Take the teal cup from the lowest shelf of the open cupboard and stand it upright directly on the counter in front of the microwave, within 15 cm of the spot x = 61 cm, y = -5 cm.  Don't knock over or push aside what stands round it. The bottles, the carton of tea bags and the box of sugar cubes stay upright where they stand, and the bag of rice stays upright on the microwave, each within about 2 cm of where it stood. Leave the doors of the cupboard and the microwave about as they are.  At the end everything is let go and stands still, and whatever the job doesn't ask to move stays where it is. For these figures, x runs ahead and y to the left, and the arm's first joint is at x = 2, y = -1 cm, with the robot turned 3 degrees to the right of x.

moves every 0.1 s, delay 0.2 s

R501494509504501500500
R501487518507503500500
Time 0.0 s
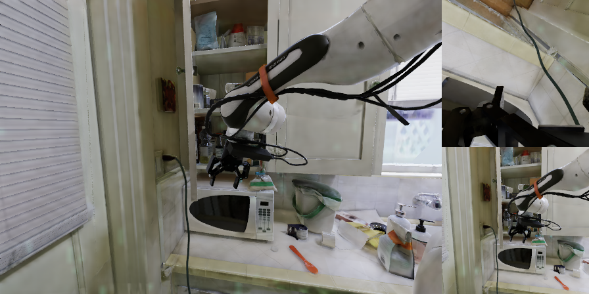C506 R504557395472595510409476466088e589473291

R503475535514506499488
R505465548519508498488
R506454560524510497480
R506449566527512497489
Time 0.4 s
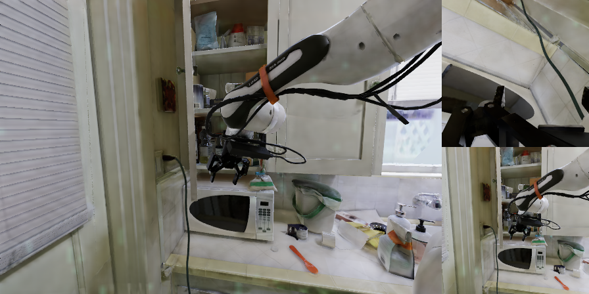C506 R504554401471594519408479467082e589473290

R506446571529512497481
R505447573529512498489
R504448574529512498481
R503449576529513498489
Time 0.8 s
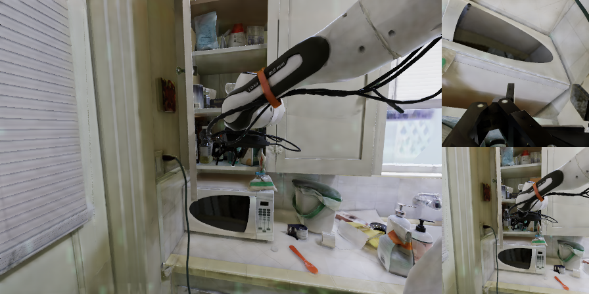C506 R506538420477584549404490472062e586473290

R503449577528513498481
R502448577528512499489
R501452572526511500483
R501456567523509501491
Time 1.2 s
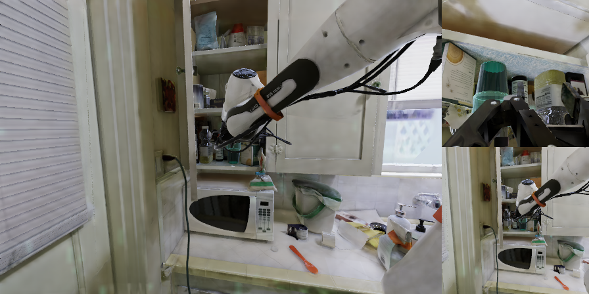C506 R509522441487565575401500483043e580473295

R499465553518507501491
R498472542513505501500
R497481527508503501500
R498488516504502501500
